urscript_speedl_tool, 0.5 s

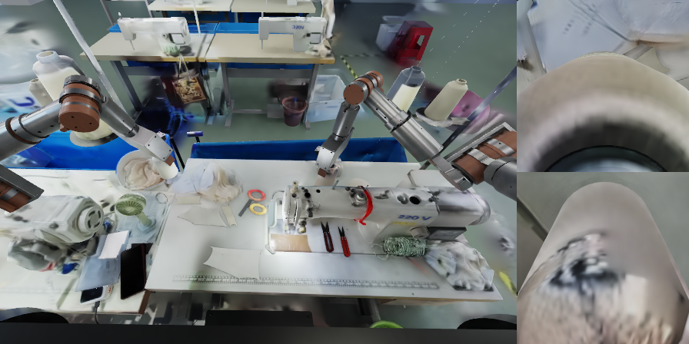R 243 562 477, 0 100 -1, 62 0 78, 56. L -306 489 458, 15 96 25, 87 0 -50, 53. Base. Head 0 50. Camera 716, 0 78 63, 100 0 0

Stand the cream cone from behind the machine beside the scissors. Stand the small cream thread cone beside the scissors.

speedl(in_tool([0.026, -0.011, 0.001, 0.00, 0.00, -0.06]), a=5) # right
rq_move(202) # right
speedl(in_tool([0.032, 0.040, 0.026, -0.03, 0.00, 0.07]), a=5) # left
rq_move(213) # left
set_base([0.000, 0.000, 0.000])
set_head([0.00, 0.00])
